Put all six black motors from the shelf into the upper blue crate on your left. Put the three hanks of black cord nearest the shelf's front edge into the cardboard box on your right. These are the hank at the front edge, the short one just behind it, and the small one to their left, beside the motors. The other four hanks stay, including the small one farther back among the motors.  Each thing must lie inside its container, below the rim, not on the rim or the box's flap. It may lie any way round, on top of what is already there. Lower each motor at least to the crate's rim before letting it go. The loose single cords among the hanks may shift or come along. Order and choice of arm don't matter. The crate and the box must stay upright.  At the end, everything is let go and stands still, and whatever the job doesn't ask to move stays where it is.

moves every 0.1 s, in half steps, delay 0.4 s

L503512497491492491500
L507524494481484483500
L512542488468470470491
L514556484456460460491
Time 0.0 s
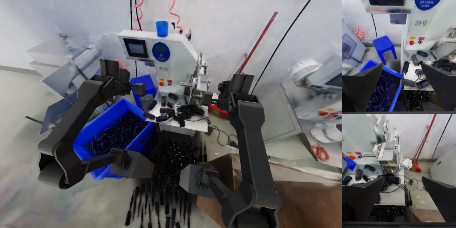C557 R560598335516564575598500480086 L447599357514564576598499482087

L516566483450450460489
L516566483450446464500
L520570480451442471489
L517572481450438475500
L519576482452436480488
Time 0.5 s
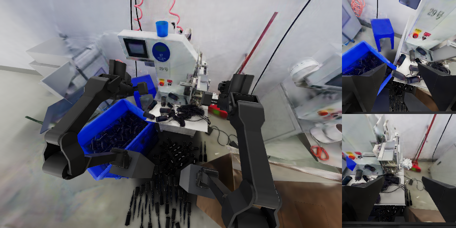C557 R560598335516564575598500480086 L449609354513578561597477509073

L518578484454436486500
L518588484458438492489
L517596486460438497500
L512582492474458499494
L508560497487478501505
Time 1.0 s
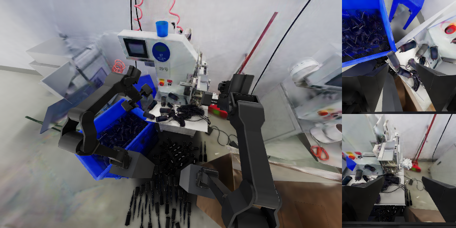C557 R560598335516564575598500480086 L454627350507596529570474567056

L502528501496494500500
L499508502
hold
hold
hold
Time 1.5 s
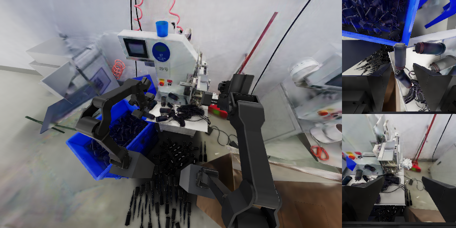C557 R560598335516564575598500480086 L457646347502600507540492591048

hold
L502522501
L502548501
L502564505
L502568505
L502556505
L501542503
L501520503500500500473
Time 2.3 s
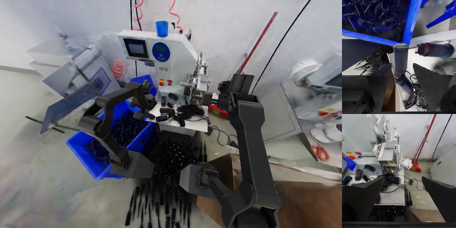C557 R560598335516564575598500480086 L457653348502600507540493592048

L500506500500500500473
L500500500501500498484
L500500500500500500486
L500500500500500500486
L500500500502500501486
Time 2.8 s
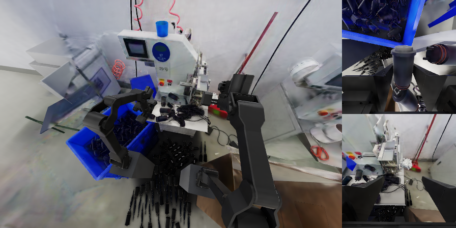C557 R560598335516564575598500480086 L457663348502600507540493591037

hold
L501472498
L497444497
L467424500504504500490
L435422503506508501490
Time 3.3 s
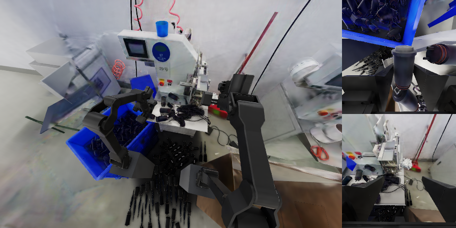C557 R560598335516564575598500480086 L457663348503600507540492591036

L397464515509512504490
L375508520512514508490
L367544523511516509490
L370556525510518511490
L384580522508516510490
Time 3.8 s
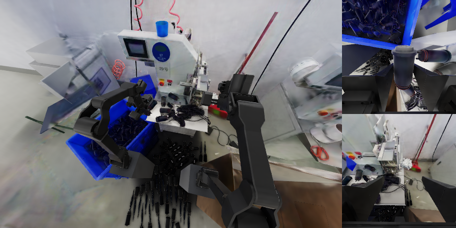C557 R560598335516564575598500480086 L449649349503600509543490590036

L397596519508514510490
L421616515507512510490
L437624513505510509490
L460634510502508505490
L473640505
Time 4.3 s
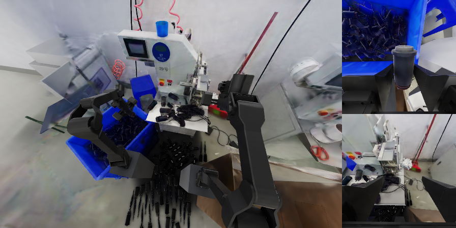C557 R560598335516564575598500480086 L417663354498598517555487582036

L489638504
L497636503
L499602502
L499572502
L500532504501500503526
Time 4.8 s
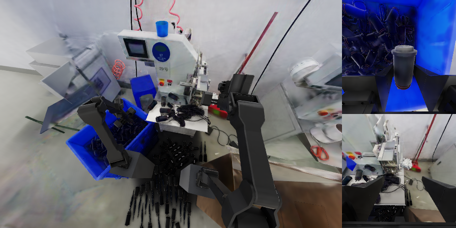C557 R560598335516564575598500480086 L406696355495598520561487578036

L501512503501500503526
L501500503500500500520
hold
hold
hold
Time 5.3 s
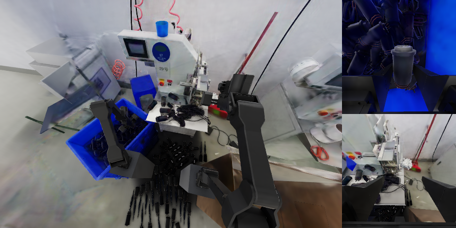C557 R560598335516564575598500480086 L406716355495598520561487578051

hold
L500470500500502500500
L499444497
L500400500501506503500
L501372498499508502500
L504356500499510502500
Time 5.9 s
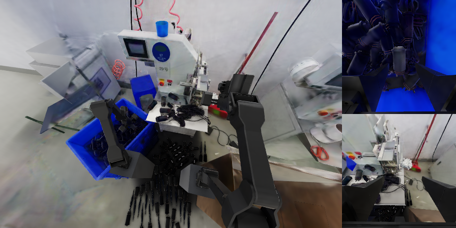C557 R560598335516564575598500480086 L406715356494598520561488578060

L509358500499512502500
L520360505498522504500
L534360507497530503500
L556370512494546504500
L573378518496556505500
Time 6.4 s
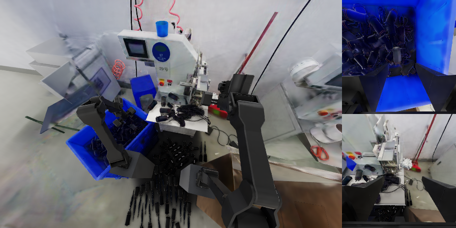C557 R560598335516564575598500480086 L406687356495598520566489575060

L596400526495570506500
L611420531492578507500
L627446535492586507500
L632462538494588508500
L632478538495584506500
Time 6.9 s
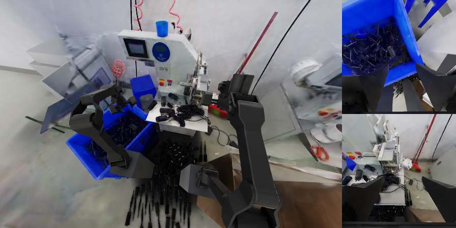C557 R560598335516564575598500480086 L418655360498598518589493546060

L629488539495582506500
L594508530496560505500
L560520518498538504500
L525516509499514502500
L509506504
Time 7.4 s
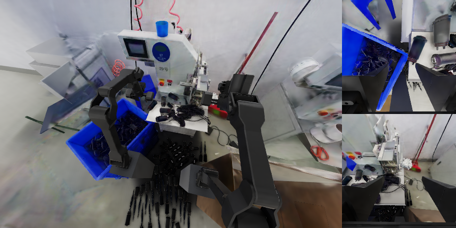C557 R560598335516564575598500480086 L450644369504599511597499475060

hold
hold
hold
hold
L500524500500496500500
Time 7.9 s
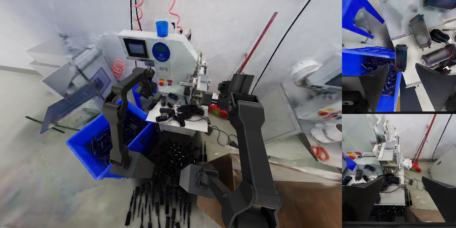C557 R560598335516564575598500480086 L461646373505600509588500452060

L499548502500494500500
L501564503
L503568503500496500500
L503556503
L502542501
L500520500500502500462
L500508500499502502462
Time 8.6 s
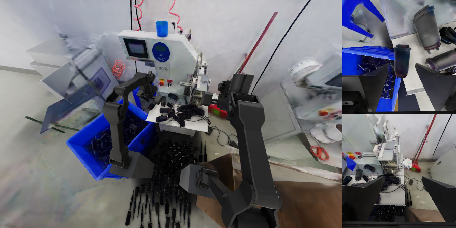C557 R560598335516564575598500480086 L461654373505600509589500455060

L500500500500500500476
L502498501500500500485
L501500498500500500485
L500500500500500500485
hold
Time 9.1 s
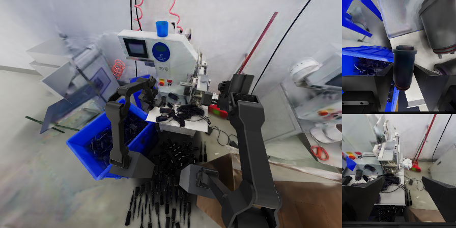C557 R560598335516564575598500480086 L461663373504600509590500456038

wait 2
L501474498
L499448497
L473426497502496501490
L446416493504494500490
L405452492504486500490
L377492495506482501490
L362518495505478502490
L362518495507478503490
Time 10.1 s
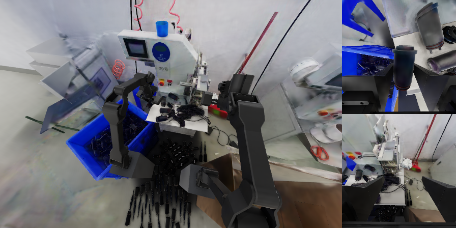C557 R560598335516564575598500480086 L458652373504600509590500457038

L366520494507478503490
L366526494507478503490
L370544496505480504490
L375558496505480504490
L392580497505484504490
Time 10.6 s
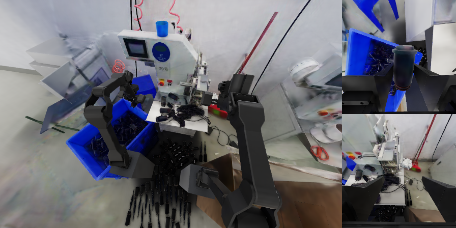C557 R560598335516564575598500480086 L427651371501599515596503473038

L402594497505486504490
L426612499503490503490
L441622500501492503490
L464632501
L479636502500496500490
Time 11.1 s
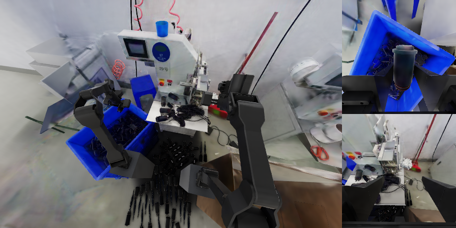C557 R560598335516564575598500480086 L397665370495598519599507490038

L490632502
L495628502
L498598504
L499570502
L498530504502500501524
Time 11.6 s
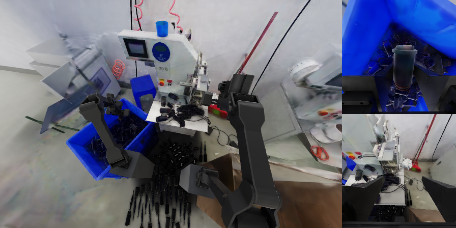C557 R560598335516564575598500480086 L386697369492598520599509495038

L499510502500500500524
L500500500500500500520
hold
hold
hold
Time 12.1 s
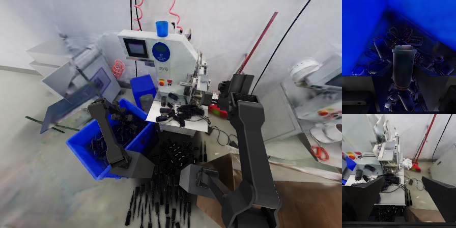C557 R560598335516564575598500480086 L386716369492598520599509495052

hold
L500474500
L501448498497502501500
L501404498
L502376496498502499500
L504362495498504499500
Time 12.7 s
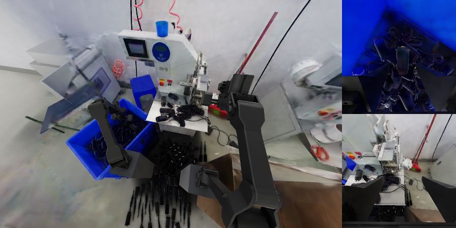C557 R560598335516564575598500480086 L386715369492598520599509495061

L507362494498506499500
L522364490496510498500
L537366486496512498500
L562380480495520498500
L577390476495526498500
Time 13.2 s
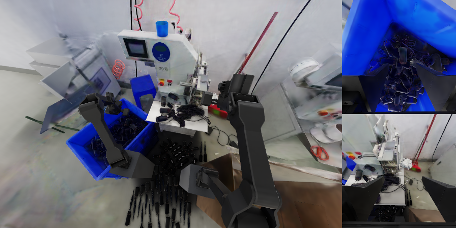C557 R560598335516564575598500480086 L386688369492598518599509493061

L598410472492534499500
L612424467492538499500
L624448464492544499500
L627464463492548499500
L632478461490552498500
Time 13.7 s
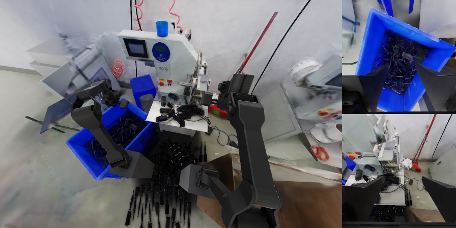C557 R560598335516564575598500480086 L399657365496599515597507476061

L635484460490554498500
L634488462491554500500
L634488462491556500500
L634488462491556500500
L632488461491556500500
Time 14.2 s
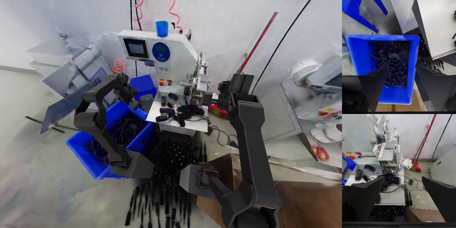C557 R560598335516564575598500480086 L431646357503600507579503439061

L628494464492554503500
L624500464492552503500
L589512472495538502500
L558522483497522501500
L524516495498508499500
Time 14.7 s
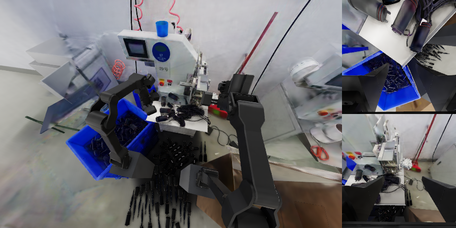C557 R560598335516564575598500480086 L465643348504600498541497409061

L507506499
hold
hold
hold
hold
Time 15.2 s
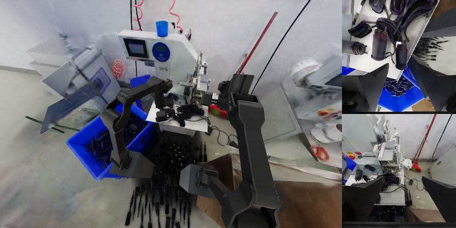C557 R560598335516564575598500480086 L482646343502600494518494402061

L501524498
L499546497500498500500
L499564497
L499570497
L501558498
L502540496
L501520498500500500461
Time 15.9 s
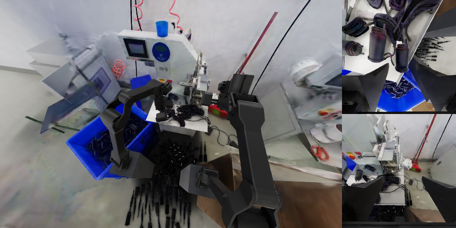C557 R560598335516564575598500480086 L481652342502600494519494402061

L501508498499500502461
L502502501500500500475
L500500500500500500486
L498502499500500500486
L500502500500500500486
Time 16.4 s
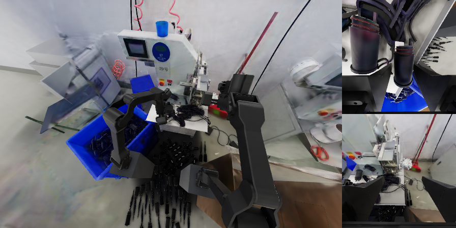C557 R560598335516564575598500480086 L481662342502600494519493402042

L497476501
L499450502
L475426502502488501490
L449416501504478500490
L407452502508456497490
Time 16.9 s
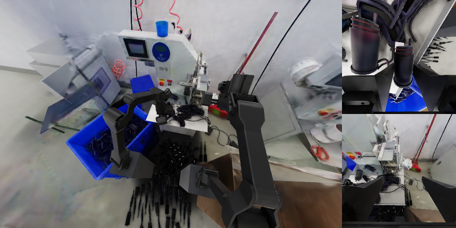C557 R560598335516564575598500480086 L482662342502600494519494402036

L378492498511440496490
L364514495510430498490
L366514494510428498490
L366516494511424496490
L366516494512422497490
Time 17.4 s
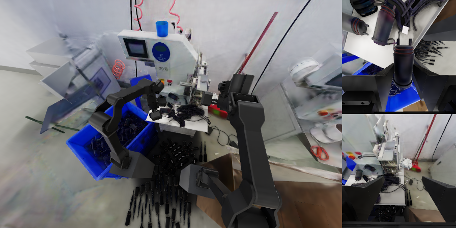C557 R560598335516564575598500480086 L468648342504600498539496408036

L365522494512420499490
L366528494510420498490
L373544495510424498490
L377556495511428500490
L392578497510438502490
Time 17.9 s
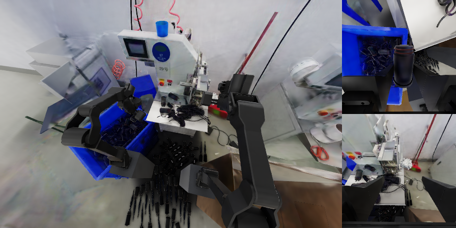C557 R560598335516564575598500480086 L434651340503600509587502452036

L402596497508446501490
L427612497507460499490
L444622499504470500490
L467630500502482501490
L480632500502490501490
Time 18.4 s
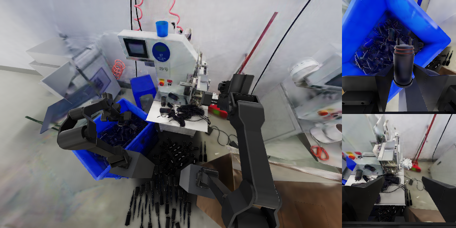C557 R560598335516564575598500480086 L406663339495598517600504508036

L491630500
L496626500
L499596502
L501566503
L498530504500500500526
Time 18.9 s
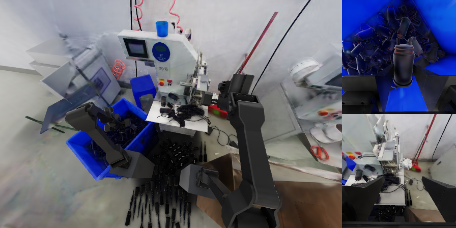C557 R560598335516564575598500480086 L394698338490598518595503531036

L499510502500500500526
L499500502500500500520
hold
hold
hold
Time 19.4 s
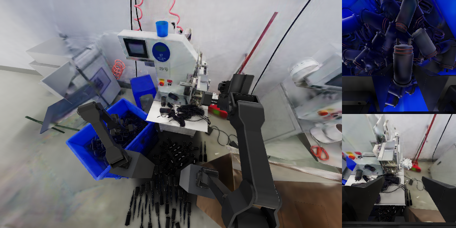C557 R560598335516564575598500480086 L394716337490598518595503532052

hold
L500474500
L500448500502498501500
L500406500503496499500
L500378500503494499500
L504364500
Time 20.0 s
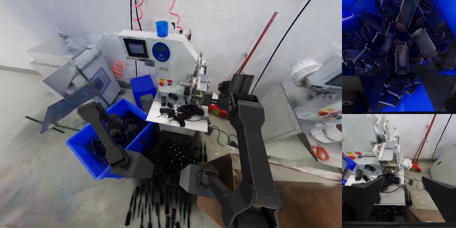C557 R560598335516564575598500480086 L394715338490598518595503532060

L507362499501496498500
L520362509
L534366513501502498500
L555376525503508497500
L568386533503512497500
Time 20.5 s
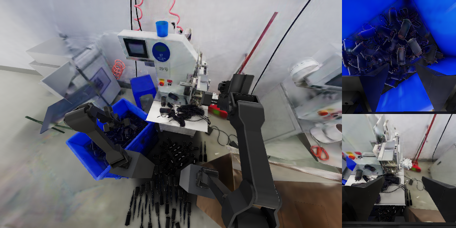C557 R560598335516564575598500480086 L394689338490598519594503534060

L590406543503518497500
L603420549503520497500
L614444554502522495500
L617458557502520495500
L622474560502520495500
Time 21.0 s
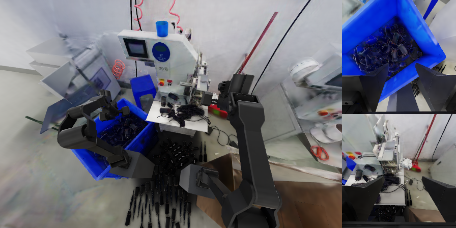C557 R560598335516564575598500480086 L406658345493597522596500529060

L624482561502518495500
L624484561501514494500
L624482561501512494500
L624484561502510495500
L624488561500508496500
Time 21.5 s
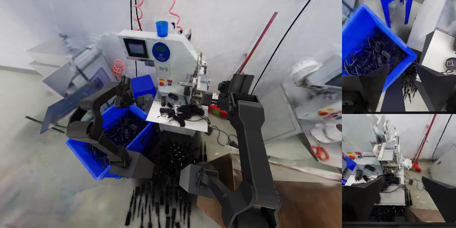C557 R560598335516564575598500480086 L435646359501597525599496511060

L620492559500504496500
L614496558501502494500
L583508544
L553520528
L523516513
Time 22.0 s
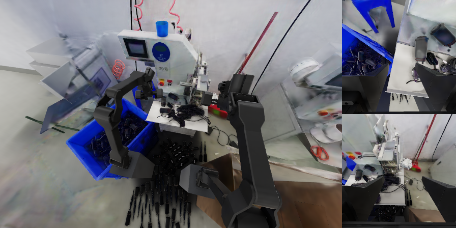C557 R560598335516564575598500480086 L466643375507597525600492502060

L507506503
hold
hold
hold
hold
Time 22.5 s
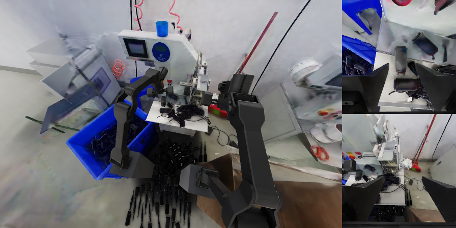C557 R560598335516564575598500480086 L482646382510596524599490501060

L502522505495502496500
L504548506488502492500
L506564507490502493500
L510568507494502495500
L511554505
L506542505
L504520502500500500462
L503508499500500500462
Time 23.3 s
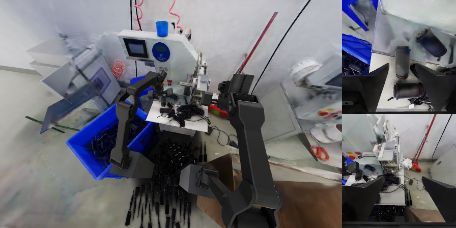C557 R560598335516564575598500480086 L482656384513597519599487502060

L500502500500500500476
L500500500500500500485
L500500500500500500485
L501500498500500500485
hold
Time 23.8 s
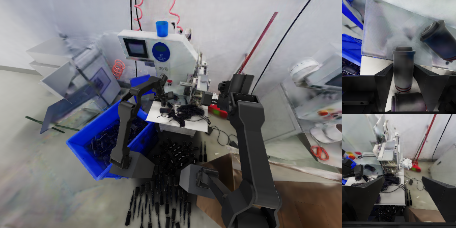C557 R560598335516564575598500480086 L483663384514597518599486501037

L497472497
L492444494
L463424485502500501490
L433418478503500503490
L393456469502500505490
L372492462503500508490
L362516460502498510490
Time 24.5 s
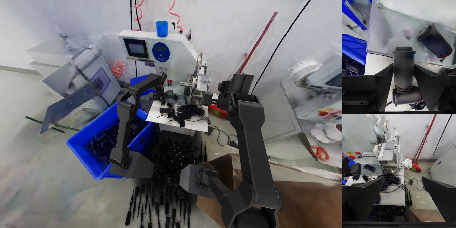C557 R560598335516564575598500480086 L482656383514597518599486501037

L364514460503496508490
L362512461503494508490
L360512461502492510490
L360512461502490510490
L362512460500488509490
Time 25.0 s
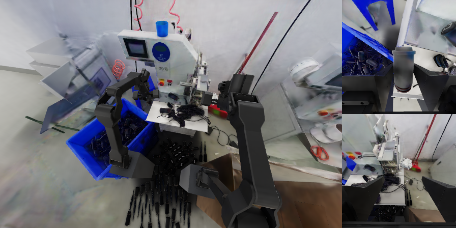C557 R560598335515564575598500480086 L454649375509598520600491502037

L362514460500488509490
L362518460498486510490
L364530460498486510490
L368544462499486508490
L381568468498488505490
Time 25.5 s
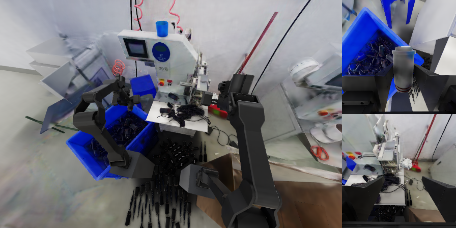C557 R560598335515564575598500480086 L419652365500598522599498510037

L392586471497490507490
L416610477498492505490
L431624482498494504490
L458636490
L474638495499498502490
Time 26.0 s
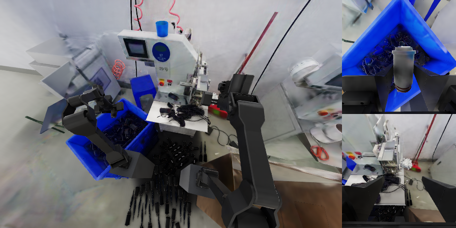C557 R560598335515564575598500480086 L386664355491598520598504521037

L489640500
L495636502
L498604499
L498572499
L499534502500500500525
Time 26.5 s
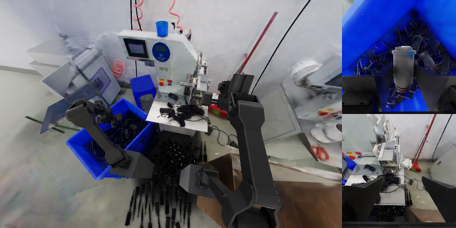C557 R560598335515564575598500480086 L374696351488598518597507525037

L499512502500500500525
L499500502500500500520
hold
hold
hold
